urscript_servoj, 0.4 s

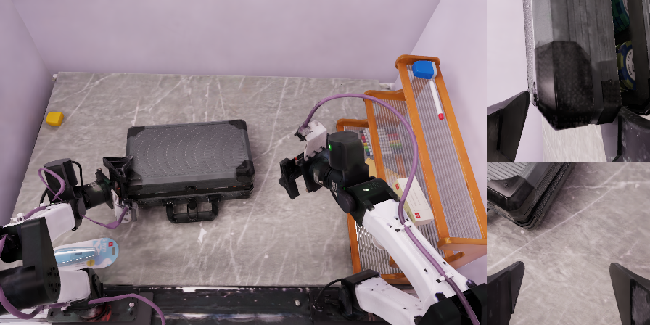R joints 20 60 44 -21 -13 -10, 283 -170 175, 66 48 -58, 58 -81 0, 85. L joints 14 77 22 11 60 112, 318 250 96, 57 -75 -34, -45 6 -89, 70. Camera -166 1 953, 52 -5 -86, -1 -100 5
servoj([0.3407, 1.0432, 0.7693, -0.3637, -0.2352, -0.1719]) # right
rq_move(2) # right
servoj([0.2458, 1.3502, 0.3767, 0.1887, 1.0391, 1.9524]) # left
rq_move(48) # left

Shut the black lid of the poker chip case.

rq_move(1) # right
servoj([0.3453, 1.1723, 0.2260, 0.2358, 1.0221, 2.0331]) # left
rq_move(49) # left
